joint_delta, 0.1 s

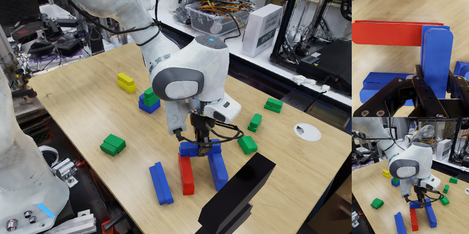R joints -2 7 -15 -143 4 150 5, 449 -139 71, -1 -1 -100, 43 90 -1, 32. Camera 138 -487 624, 40 62 -68, 84 -54 0

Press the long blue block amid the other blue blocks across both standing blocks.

R498506502498510509489469
